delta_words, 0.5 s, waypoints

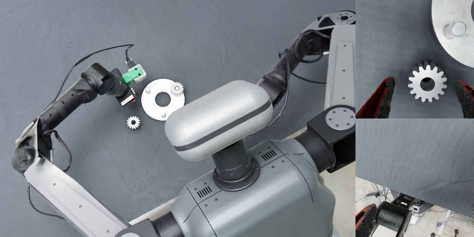R 180 1253 257, -20 96 -19, 73 28 63, 92. L -158 1328 393, 21 97 14, 55 0 -84, 58. Camera 1368, 0 97 23, 100 0 0

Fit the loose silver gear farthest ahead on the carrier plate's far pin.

R open 1 L right 3 down 17 near 1 tipaway 0 close 1
